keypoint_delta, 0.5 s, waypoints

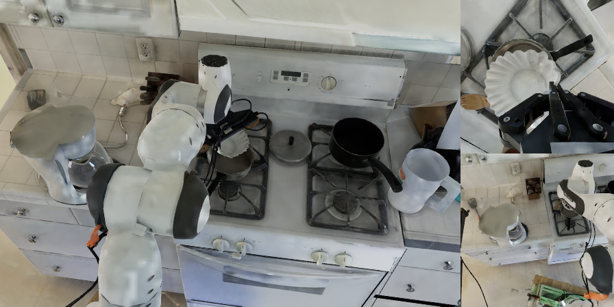R -32 1022 827, 0 100 0, -78 0 -62, 3. Camera 1201, 1 79 61, 100 -1 0

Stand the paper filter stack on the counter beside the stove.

R305505484499500496502500506
